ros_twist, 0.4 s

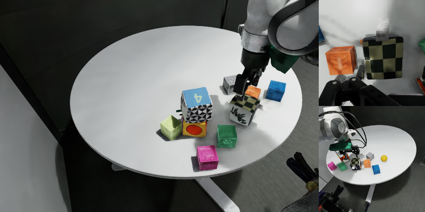R 505 119 126, -4 -2 -100, -37 93 0, 84. Camera 144 553 604, 66 -24 -71, -41 -91 -8

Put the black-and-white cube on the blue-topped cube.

twist: {linear: {x: -0.001, y: -0.004, z: -0.036}, angular: {x: 0.01, y: 0.01, z: 0.13}}
gripper: {position: 0.084}
